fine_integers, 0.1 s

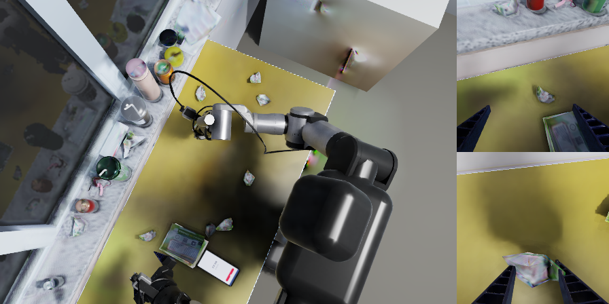R 505 -225 43, 44 -2 -90, -7 -100 -1, 49. L 435 318 223, 77 -21 -61, -26 -97 1, 103. Camera 253 53 1429, 7 -16 -98, -91 -41 0
50547,-22545,4295,30496,-1020,7099,4899,43459,31795,22281,26880,-3460,13255,10340

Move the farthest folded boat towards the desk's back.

50580,-22144,1839,30469,-962,6995,4764,43459,31795,22281,26880,-3460,13255,10340
